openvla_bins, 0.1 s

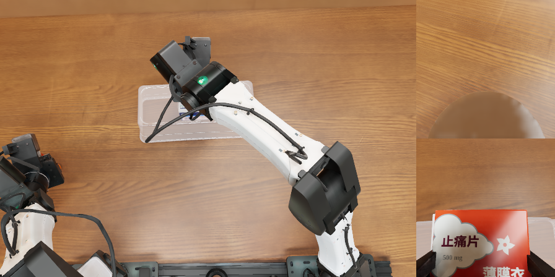R -24 -133 817, -3 -27 96, 100 -3 2, 66. L -401 52 858, -25 -42 87, 94 -32 11, 28. Camera 907, 0 -33 -94

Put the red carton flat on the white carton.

129 128 128 128 128 128 169 128 128 128 128 128 128 66
